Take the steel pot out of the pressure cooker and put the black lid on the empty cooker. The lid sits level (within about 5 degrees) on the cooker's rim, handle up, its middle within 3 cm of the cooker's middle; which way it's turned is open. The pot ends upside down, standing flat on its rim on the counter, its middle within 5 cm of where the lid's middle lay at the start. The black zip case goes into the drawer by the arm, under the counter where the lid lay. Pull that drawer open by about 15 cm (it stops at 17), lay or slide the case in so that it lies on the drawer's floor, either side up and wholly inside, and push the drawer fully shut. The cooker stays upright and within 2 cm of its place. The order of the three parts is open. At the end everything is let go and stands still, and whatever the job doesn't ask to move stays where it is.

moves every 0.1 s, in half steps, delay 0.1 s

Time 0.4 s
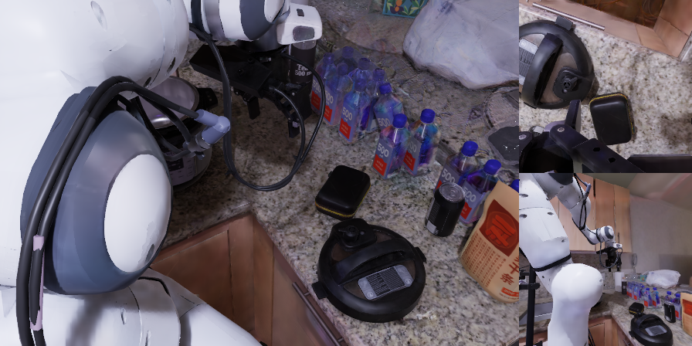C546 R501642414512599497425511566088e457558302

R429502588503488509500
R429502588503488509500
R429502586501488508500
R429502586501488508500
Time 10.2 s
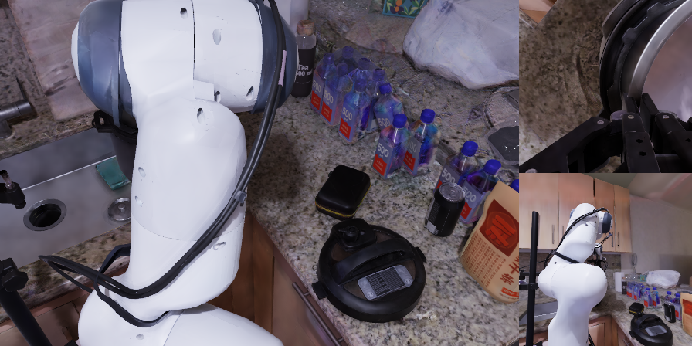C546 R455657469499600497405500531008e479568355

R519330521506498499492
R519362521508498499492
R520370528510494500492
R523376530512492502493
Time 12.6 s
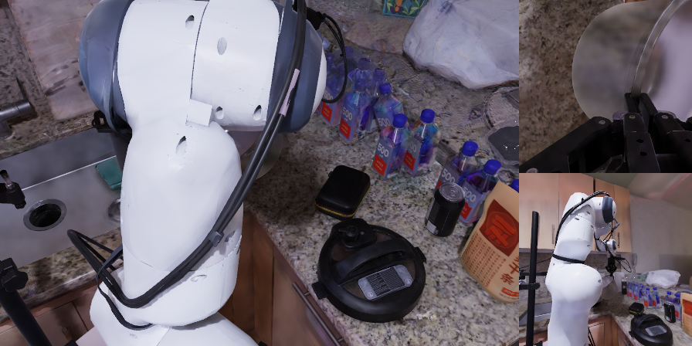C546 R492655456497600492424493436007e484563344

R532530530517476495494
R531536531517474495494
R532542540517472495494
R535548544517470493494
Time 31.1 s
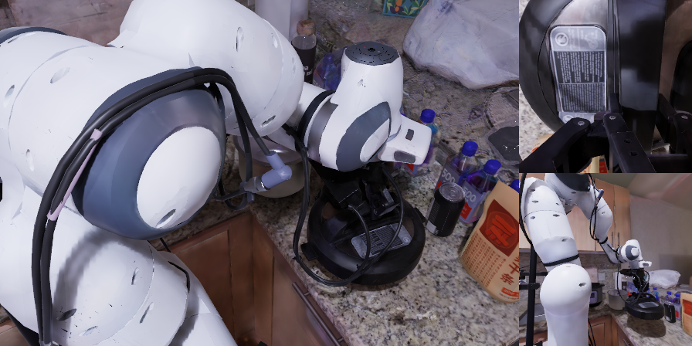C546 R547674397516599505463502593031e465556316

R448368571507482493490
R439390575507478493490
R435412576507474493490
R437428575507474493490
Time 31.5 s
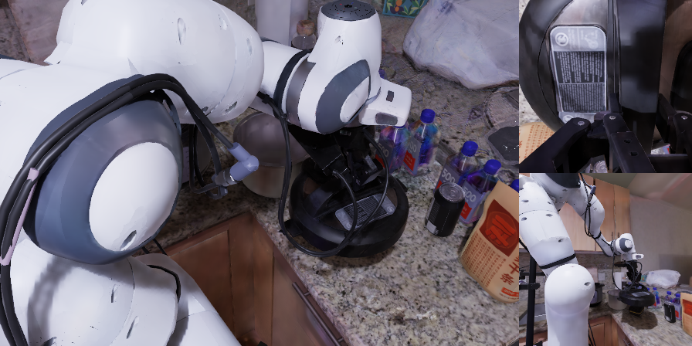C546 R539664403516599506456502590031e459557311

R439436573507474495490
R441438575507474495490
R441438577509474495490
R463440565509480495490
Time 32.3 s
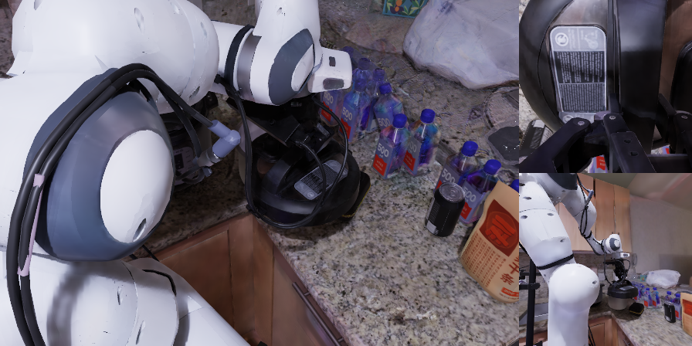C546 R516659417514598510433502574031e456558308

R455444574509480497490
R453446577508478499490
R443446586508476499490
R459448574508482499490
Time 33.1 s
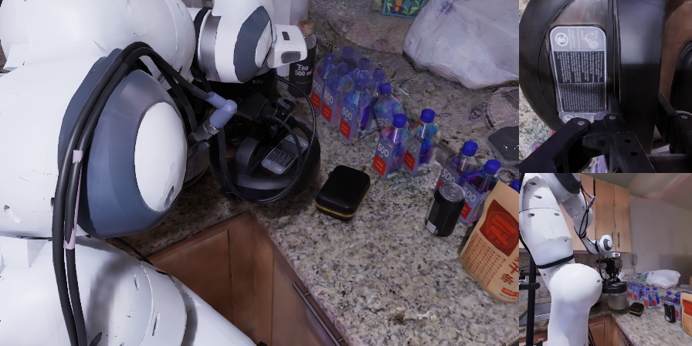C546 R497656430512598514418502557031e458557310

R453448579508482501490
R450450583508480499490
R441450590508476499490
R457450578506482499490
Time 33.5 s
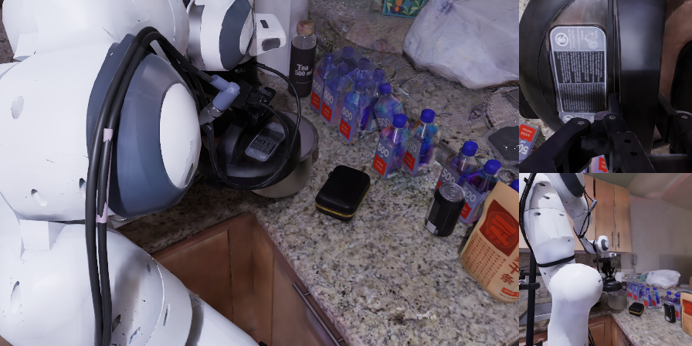C546 R487655436509598515412501548031e460557313

R455452580506482499490
R456452584507482497490
R447452591507478497490
R463454579509484497490
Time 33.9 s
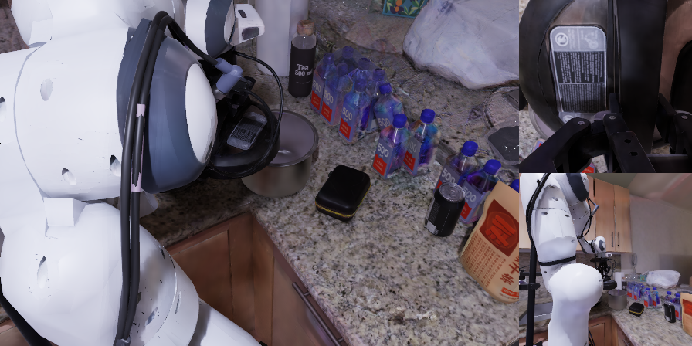C546 R479654442506599516408500539031e462557317

R460454581509482497490
R460456585509482495490
R450456593509478495490
R462456583509484495490
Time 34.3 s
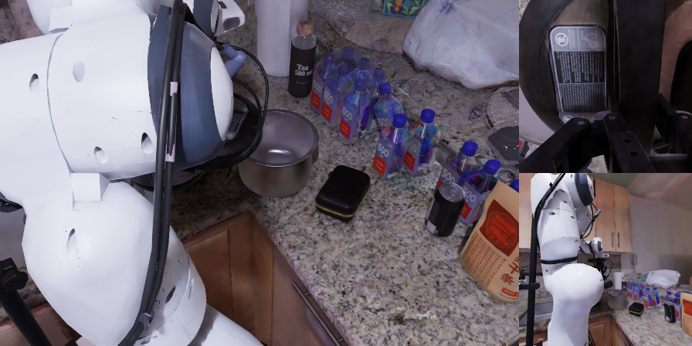C546 R468654449504599516404499528031e465557322

R457456586509484497490
R455456590509484497490
R446456596509480497490
R462458585509486497490
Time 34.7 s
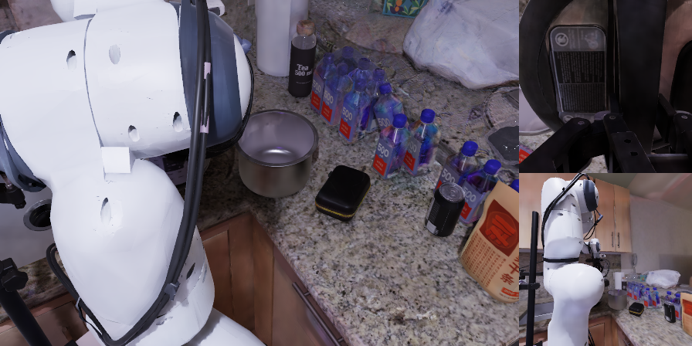C546 R458654455502598517402499517031e468557328

R457460586507486497490
R457460590507486497490
R448460597509484497490
R461460587508492499490
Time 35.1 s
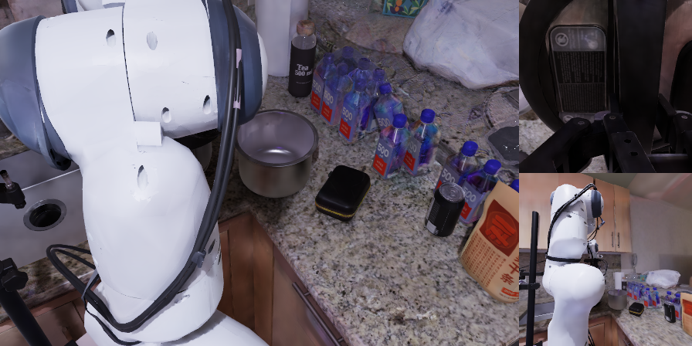C546 R449654461501599517400500506031e471559336

R466466584508496499490
R473470581509500497490
R475472579509502497490
R480472572509504497490
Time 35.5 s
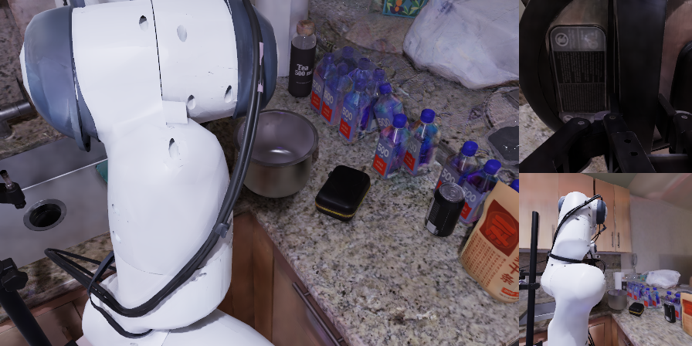C546 R441654467499599517400499498031e474562343

R485472568509506497490
R492472563511508498490
R496472560511510498490
R500472559511510498490
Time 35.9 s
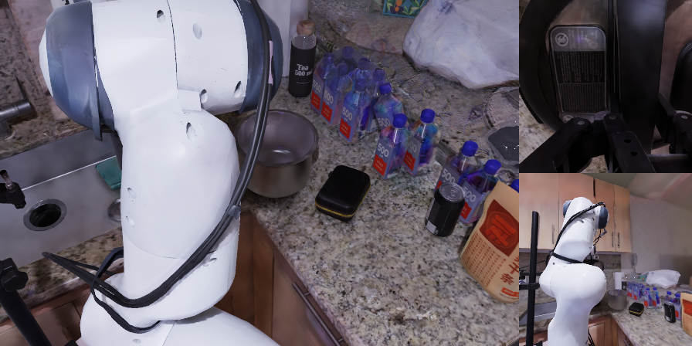C546 R436656470498599516400498496031e475564348

R503472557511510496490
R503472557511510496490
R503472555511510496490
R505470554509510495490
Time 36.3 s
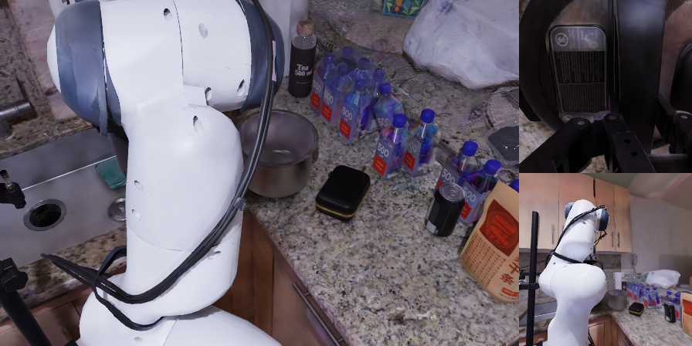C546 R434657472497599516400498496031e476565351

R510468550509512495490
R517466547511512496490
R519466546511512496490
R521466546511510496490
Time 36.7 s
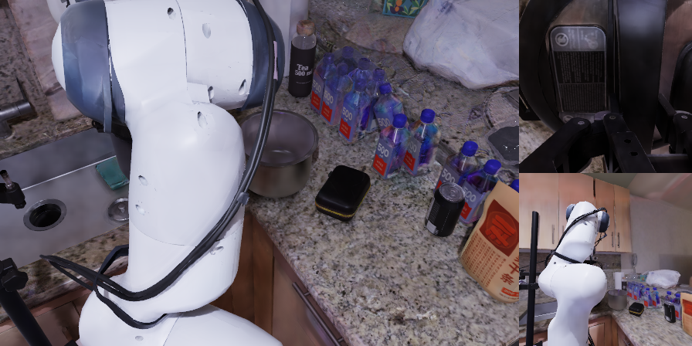C546 R432657473497599516400498496031e476566353

R521464546511510496490
R518468539509508497490
R512478528507506497490
R504488515
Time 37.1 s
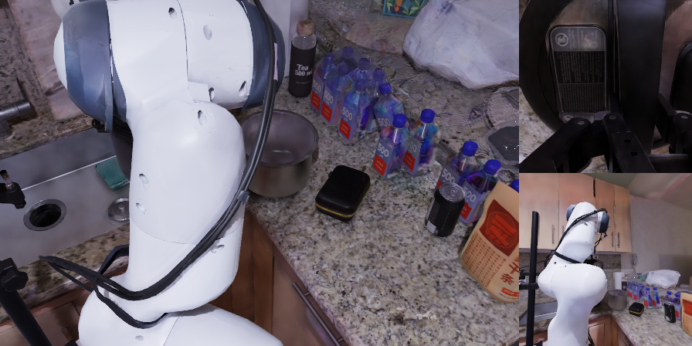C546 R435654477499598520400499499031e476567353

R499498504
R496502497
R499504496
R503502496
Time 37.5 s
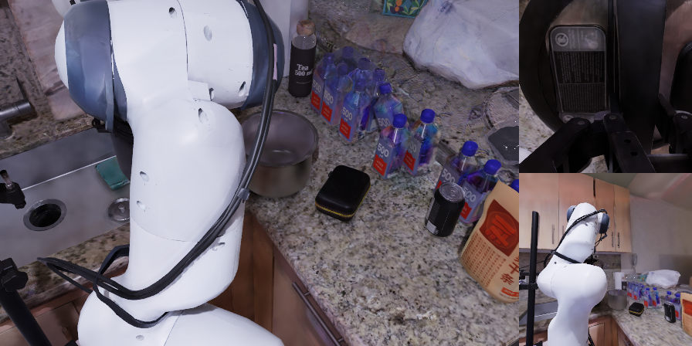C546 R435653479500598521400500501031e476567354

R504500499
R504500499
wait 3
R500510498
R500522498
R500530498
R500534498
R498532502
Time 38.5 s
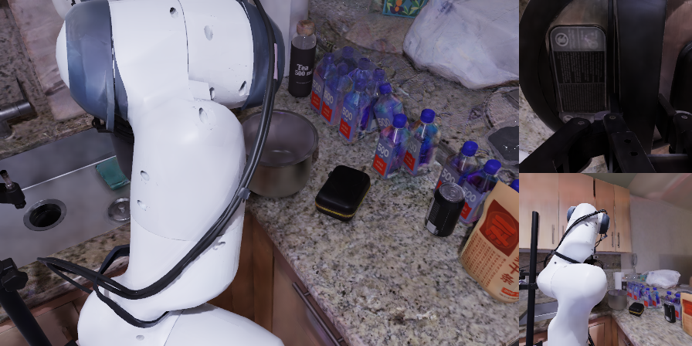C546 R435654478501598520400501500031e476567355

R495522503
R495520505
R493518505
R493522505
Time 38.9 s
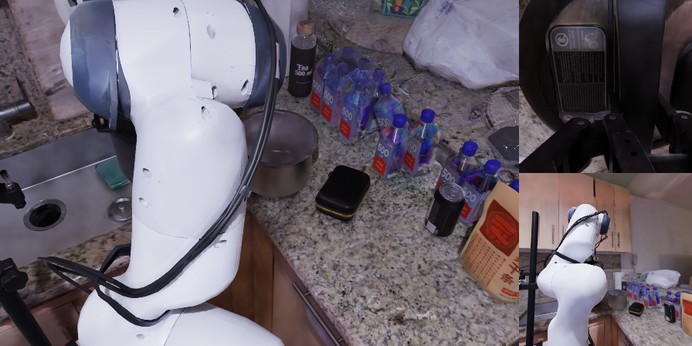C546 R436658478501598519400501500031e476568356

R493522505
R495520503
R493520503
R494520501
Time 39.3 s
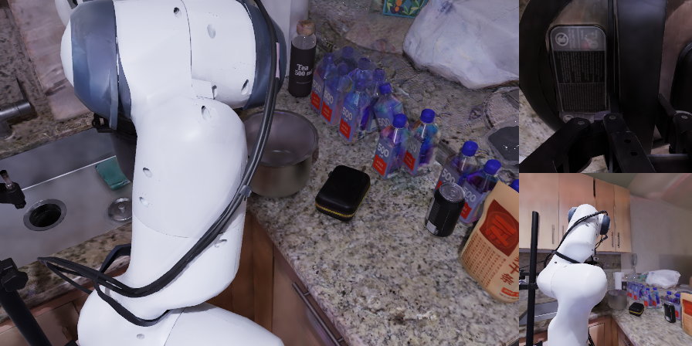C546 R436659478501598520400501500031e476568356

R494520501
R494520501
R494520501
R494518499
R497516495
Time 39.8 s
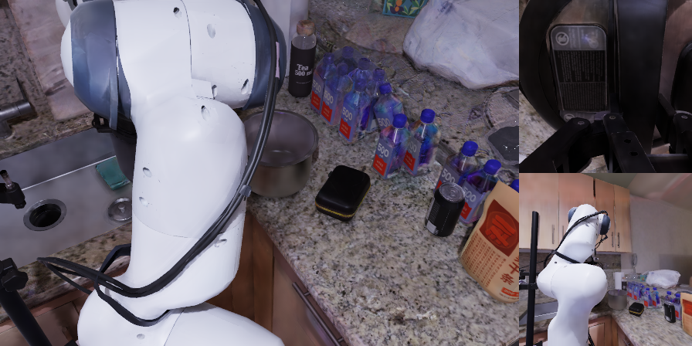C546 R435659479500598521400500500031e476568356

R500508498
hold
hold
R502502498500500502523
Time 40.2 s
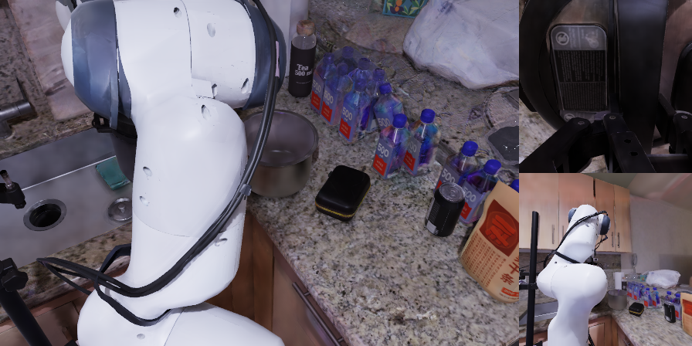C546 R435661479501598521400501500031e476568356

R502502498500500502523
R502502498500500502523
R501502496498500502514
R499502494498500502505
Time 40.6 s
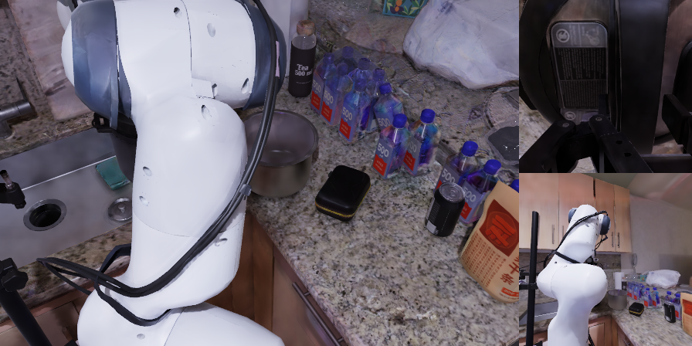C546 R435661479500598522400500500050e476568356

R499502494
R499502496
R499500496
hold
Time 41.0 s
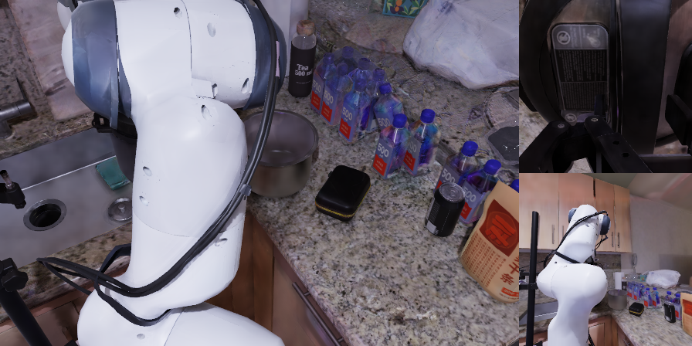C546 R435661479500598521400500501052e476568356

R499498496
R498498498
R498498498
hold
R498462498
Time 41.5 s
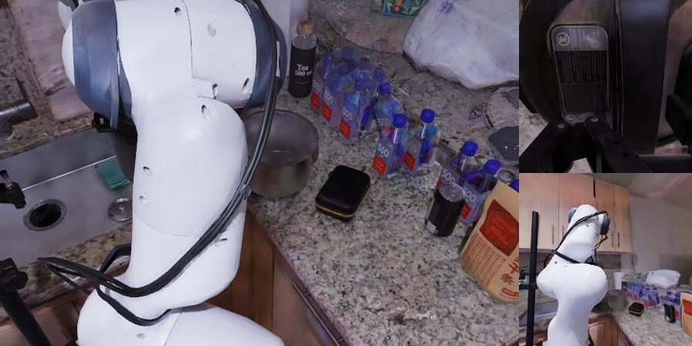C546 R435661479500598521400499501052e476568356

R498426498
R520414479
R541414460
R561442439
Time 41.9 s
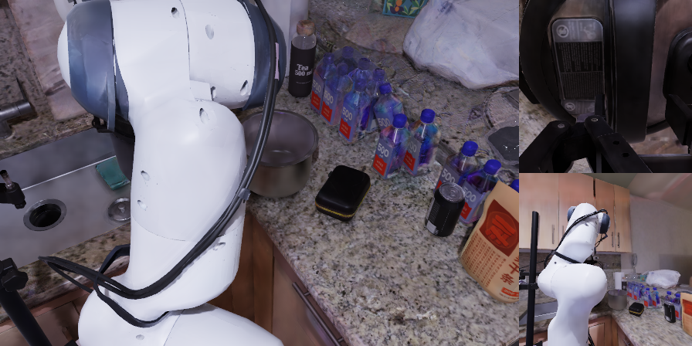C546 R435654478498598521400498501052e476566353

R575470425499498494500
R581490416497498491500
R562498431499498492500
R563502435498496488500
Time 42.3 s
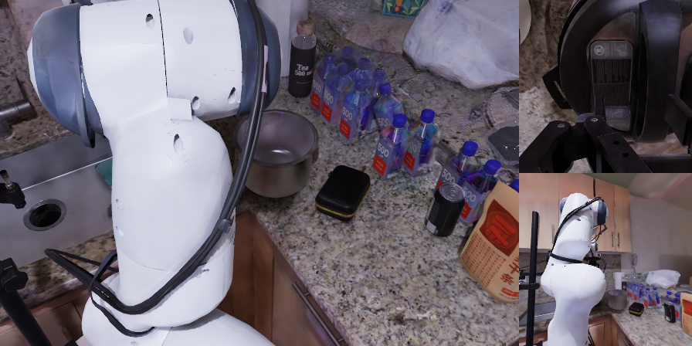C546 R443649471498598520400497501052e475562344

R567506438496494485500
R575508435494494485500
R563504450496494487500
R569504449492492485500
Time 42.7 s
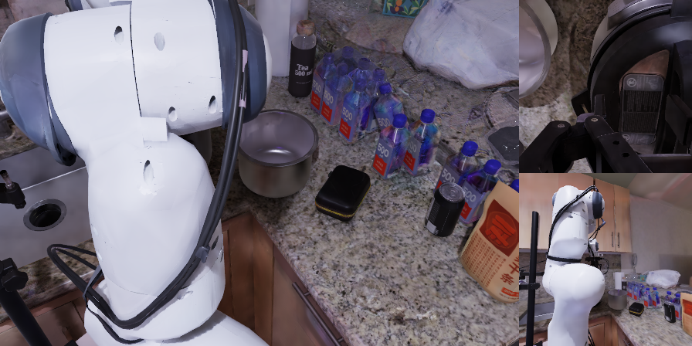C546 R453651462503599516400503498053e471559336

R572506445489490480500
R581510440485488477500
R568506454489490480500
R574506455490490476500
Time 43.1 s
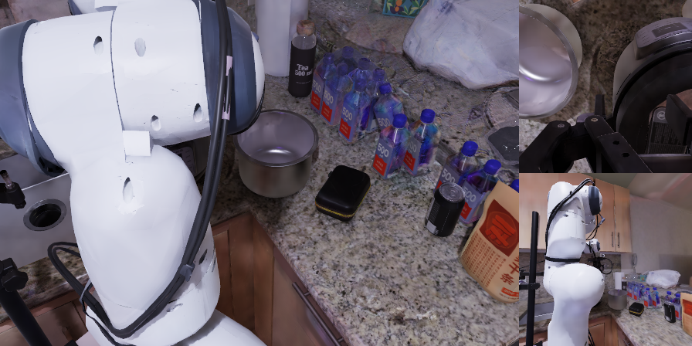C546 R462654454508599510401509494053e470558332

R581506452488488474500
R590510446487486469500
R576504458490488474500
R578504456488488474500
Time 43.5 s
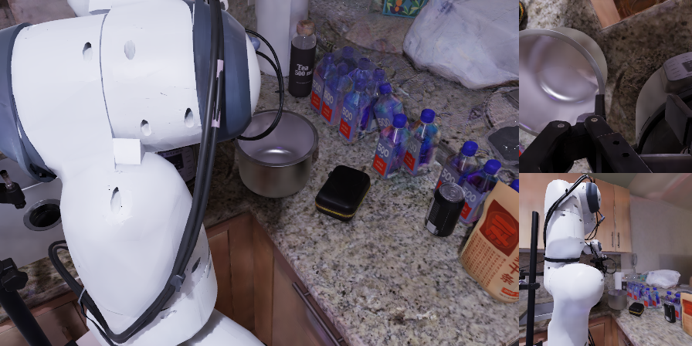C546 R471657447517598504402517489053e469557330

R582504455486486473500
R591506450484486471500
R576502460490488476500
R576502458490488474500
